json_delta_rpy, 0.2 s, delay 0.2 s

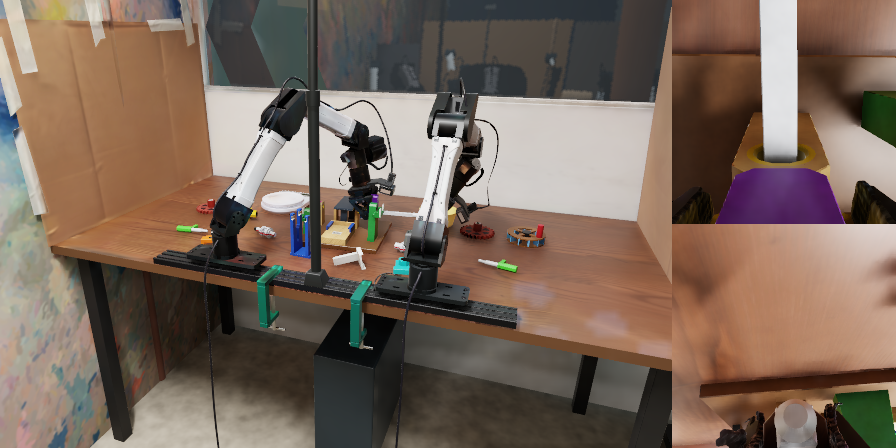R 384 -189 77, -7 55 -83, -100 -5 4, 20. L 371 -14 66, 0 -24 -97, -100 -6 1, 60. Camera -982 -405 575, 88 32 -36, 34 -94 0

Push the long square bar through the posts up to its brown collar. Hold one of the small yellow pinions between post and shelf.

{"right": {"rotation": {"roll": -0.1, "pitch": 0.0, "yaw": 0.0}, "grip": 0.00}, "left": {"position": {"x": -0.3, "y": 2.3, "z": 9.3}, "rotation": {"roll": -0.2, "pitch": -0.3, "yaw": 0.0}}}
